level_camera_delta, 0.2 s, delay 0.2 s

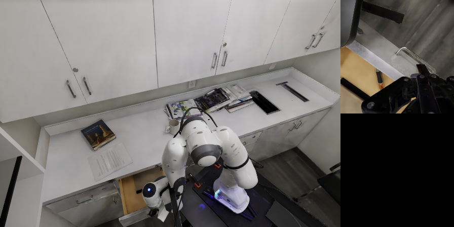R -80 1210 348, 7 100 4, -53 7 -85, 1. Camera 1185, 0 71 71, 100 0 0

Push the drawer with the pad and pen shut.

R502540506499503499499
